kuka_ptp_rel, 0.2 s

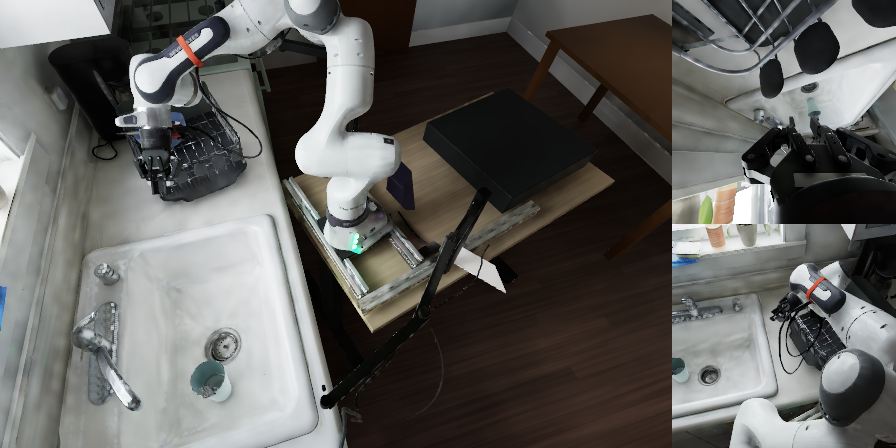R joints -122 42 81 -126 0 124 -92, 444 -260 159, 34 60 -73, -81 57 10, 34. Camera 336 534 922, -28 -49 -82, -87 49 0

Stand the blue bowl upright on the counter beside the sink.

PTP_REL {A1 -1.20, A2 -1.13, A3 -0.62, A4 2.08, A5 -0.34, A6 -1.79, A7 -0.22}
GRIP(34.2)
